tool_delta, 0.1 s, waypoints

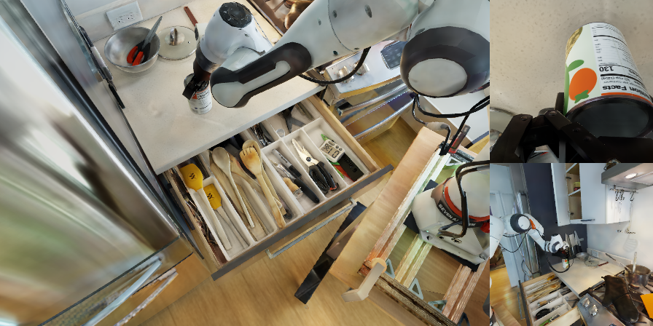R -150 755 622, -38 90 19, -49 -3 -87, 76. Camera 880, 0 90 44, 100 0 0

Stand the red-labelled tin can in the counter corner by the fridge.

R477533501504501502460
